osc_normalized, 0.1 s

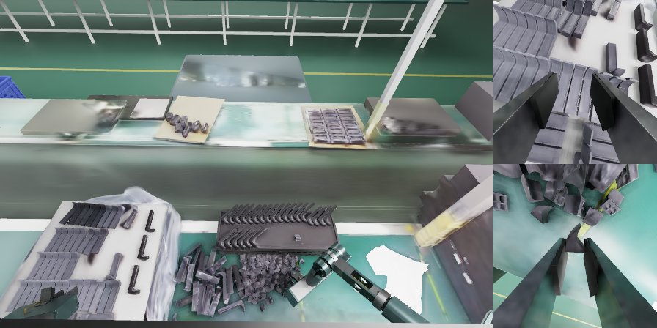R 321 -207 59, 1 0 -100, 56 -83 1, 17. L 283 555 179, 64 8 -76, 21 -97 7, 34. Base. Camera 109 2 1003, 66 0 -75, 1 -100 1

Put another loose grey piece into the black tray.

[0.000, 0.000, 0.039, 0.000, 0.000, 0.000, 0.67, 0.000, 0.000, 0.000, 0.000, 0.000, 0.000, 0.15, 0.000, 0.000, 0.000]
